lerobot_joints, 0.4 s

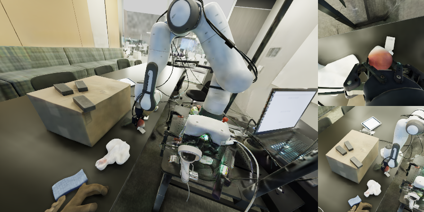R joints 2 42 -1 -138 4 182 10, 442 6 34, 1 0 -100, 21 98 0, 78. Camera 196 563 595, 17 -83 -53, -95 -29 15
{"j1.pos": 2.2, "j2.pos": 41.9, "j3.pos": -0.6, "j4.pos": -138.0, "j5.pos": 3.8, "j6.pos": 181.6, "j7.pos": 10.2, "grip.pos": 88}

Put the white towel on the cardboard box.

{"j1.pos": 3.0, "j2.pos": 36.1, "j3.pos": -1.3, "j4.pos": -140.8, "j5.pos": 3.5, "j6.pos": 178.2, "j7.pos": 10.0, "grip.pos": 100}
